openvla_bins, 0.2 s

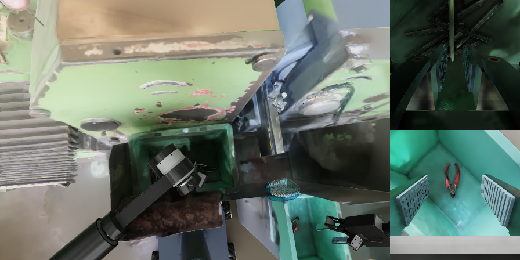R 486 382 764, -32 47 82, -76 -65 7, 62. L -10 143 796, 1 7 100, -88 -47 4, 19. Camera 1037, 5 -19 -98

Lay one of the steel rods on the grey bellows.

128 128 128 128 128 128 191 128 129 137 127 128 130 62
